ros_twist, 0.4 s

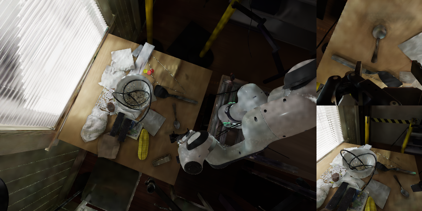R 309 229 185, 11 -40 -91, 87 49 -11, 78. Camera 453 272 1101, 4 -16 -99, -95 -31 1

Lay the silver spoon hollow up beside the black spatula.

finished: true
